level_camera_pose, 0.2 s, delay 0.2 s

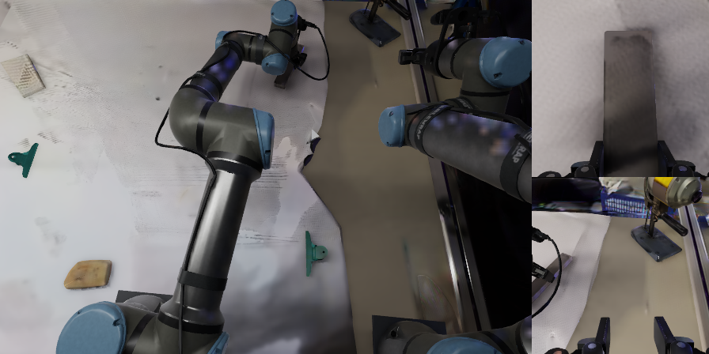R 368 568 592, -7 64 76, 100 0 9, 40. L 84 873 862, 14 94 32, 93 -1 -38, 46. Camera 897, -1 92 40, 100 1 0
R592642398493564576600500509040 L521718466514594532593499462046

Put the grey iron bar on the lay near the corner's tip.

L521719466514593533593499462005
